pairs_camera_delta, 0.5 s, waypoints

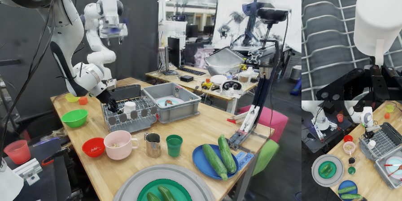R -185 74 891, 57 72 39, 14 38 -91, 6. Camera 534, -5 -90 -43

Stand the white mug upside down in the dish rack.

position x=-5 y=+8 z=+8 rotation rx=+2.0 ry=-0.1 rz=+1.3 grip=-6
